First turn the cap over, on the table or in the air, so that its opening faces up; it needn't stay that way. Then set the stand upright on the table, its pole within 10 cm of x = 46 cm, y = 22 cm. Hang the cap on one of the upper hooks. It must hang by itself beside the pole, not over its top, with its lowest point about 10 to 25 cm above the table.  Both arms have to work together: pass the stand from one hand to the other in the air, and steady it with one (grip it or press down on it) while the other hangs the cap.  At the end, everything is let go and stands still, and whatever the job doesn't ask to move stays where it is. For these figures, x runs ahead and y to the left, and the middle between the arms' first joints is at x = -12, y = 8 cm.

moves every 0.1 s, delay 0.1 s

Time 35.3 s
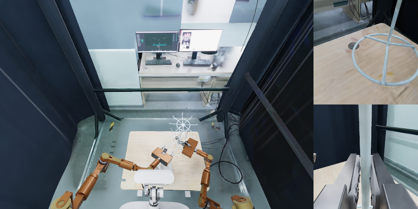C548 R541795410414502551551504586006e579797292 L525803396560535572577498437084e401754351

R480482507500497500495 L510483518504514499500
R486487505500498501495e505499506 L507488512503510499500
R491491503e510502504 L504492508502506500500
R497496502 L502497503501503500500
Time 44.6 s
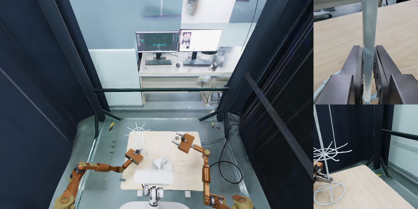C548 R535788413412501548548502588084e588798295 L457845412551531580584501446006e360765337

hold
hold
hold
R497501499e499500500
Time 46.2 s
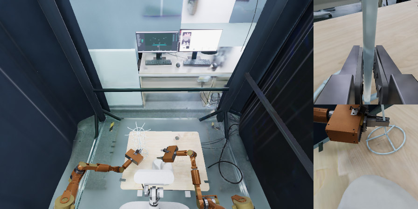C548 R499816381420558515540533586084e575797291 L457845412551531580584501447006e360765336

R487522470488506479500e482497495
R493518474490508479500e482497494
R498514478492511480500e482496494
R501508483495513481500e483496494
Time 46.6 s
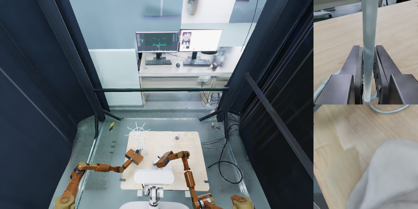C548 R496824370443581512561531573084e568796288 L457845412551531580584501447006e360765336

R504503486497514482500e484496494
R506498489499516484500e485496494
R508494492500517486500e487496494
R509491494502516488500e488496495
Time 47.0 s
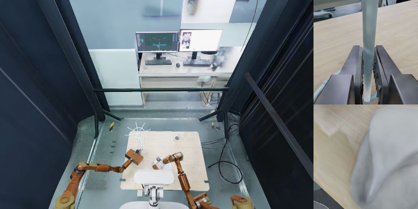C548 R498824365469593520582516555084e561794286 L457845412551531580584501447006e360765336

R508489496503516490500e489497495
R508488496503515492500e490497495
R507488498504512494500e492497496
R505490498504510496500e494498497
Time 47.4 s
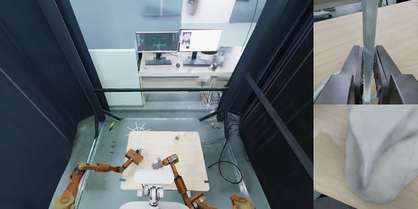C548 R502819363486594530593503535084e557793284 L457845412551531580584501447006e360765336

R504492498503508497500e496499498
R502495499501504498500e497499499
R501498500e498499500
hold
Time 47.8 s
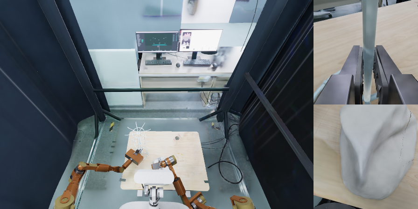C548 R503817363491594533596499529084e556793283 L457845412551531580584501447006e360765336

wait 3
R499505499
R498511497
R499513498
R499514499e510505501
R499514500e511505503
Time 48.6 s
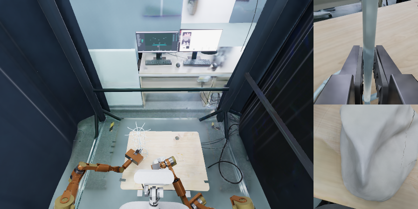C548 R502821362490594533596500528084e557794282 L457845412551531580584501447006e360765336

R500515500
R499513500
R499513500
R499514501
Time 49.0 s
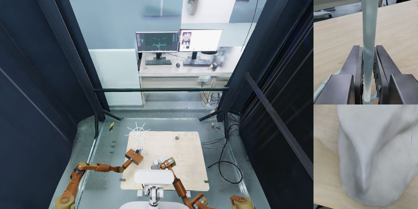C548 R502826362491594533596499529084e560795282 L457845412551531580584501447006e360765336

R500514501
R500514501500501500500e508503502
R499514501e508503503
R500513502
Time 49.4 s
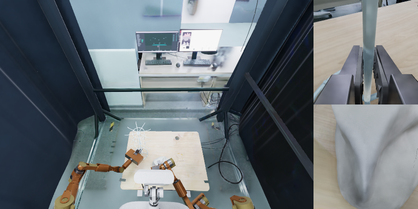C548 R502833363491594533596499528084e562796282 L457845412551531580584501447006e360765336

R500512501
R500507501
R500507501
R499508502
